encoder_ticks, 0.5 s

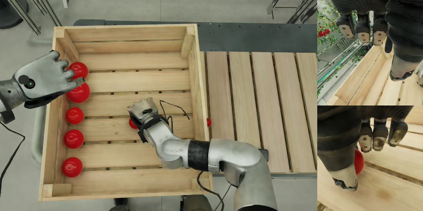R joints -55 -22 75 4 -17 46 9, 305 -14 300, -14 3 -99, -93 -34 12, 46, tips -9 -73 136, -11 -137 139, 3 -89 86, 15 -87 85, 32 -94 83. L joints -92 77 -68 13 26 -49 -10, 344 119 519, 24 -3 -97, 40 -91 13, 41, tips -2 75 135, -2 131 137, 9 87 86, 22 90 85, 38 96 78. Camera 138 -24 986, 29 -7 -95, -15 -99 3
1427,1793,2896,2097,1853,2571,2145,46,-9,-73,136,-11,-137,139,3,-89,86,15,-87,85,32,-94,83,1002,2923,1269,2199,2348,1496,1931,41,-2,75,135,-2,131,137,9,87,86,22,90,85,38,96,78

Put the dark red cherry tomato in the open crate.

1397,1604,2760,1745,1891,2767,2269,57,-10,-72,137,-13,-143,139,3,-89,86,15,-88,85,32,-94,83,1002,2923,1269,2199,2348,1496,1931,44,-2,76,135,-2,130,137,9,87,86,22,90,85,38,96,78
